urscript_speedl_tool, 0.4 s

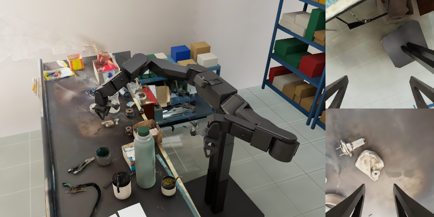R -349 1078 1494, 0 100 -1, -31 -1 -95, 44. L 223 1030 1152, -13 99 1, 10 0 99, 99. Base. Camera 1156, 0 56 83, 100 0 0

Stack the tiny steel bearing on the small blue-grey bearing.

speedl(in_tool([-0.010, -0.006, 0.019, 0.01, -0.02, 0.02]), a=5) # right
rq_move(142) # right
speedl(in_tool([0.000, 0.000, 0.000, 0.00, 0.00, 0.00]), a=5) # left
rq_move(2) # left
set_base([0.000, 0.000, 0.000])
